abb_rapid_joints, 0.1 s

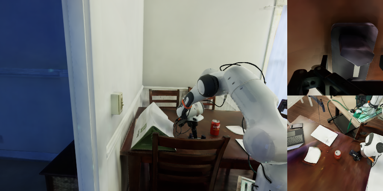R joints -42 55 -11 -83 -5 133 114, 572 396 9, 9 -22 -97, 93 37 0, 87. Camera -563 112 611, 80 55 -23, 57 -82 2
MoveAbsJ [-42.2,55.0,-11.5,-83.3,-4.9,133.0,113.8], vmax, fine, tool0;
g_MoveTo 87.4;

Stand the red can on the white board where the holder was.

MoveAbsJ [-42.1,54.3,-11.4,-84.2,-5.1,133.2,113.6], vmax, fine, tool0;
g_MoveTo 87.8;
